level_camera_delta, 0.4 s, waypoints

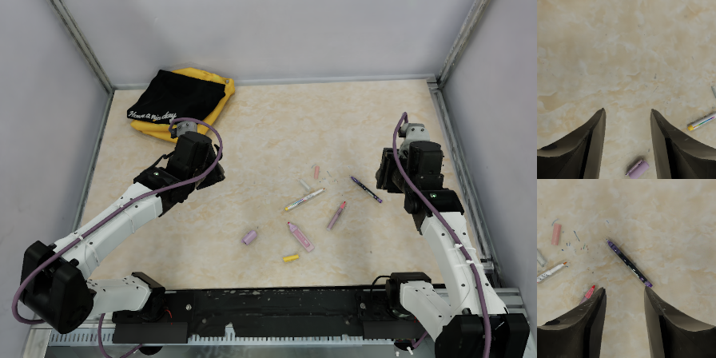R 259 797 451, -8 62 78, 99 13 -1, 34. L -180 800 472, 7 67 74, 94 -29 17, 38. Camera 962, -4 87 49, 100 4 0

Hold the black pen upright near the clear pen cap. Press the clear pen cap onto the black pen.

R493550524499456490499 L648547526459482486499
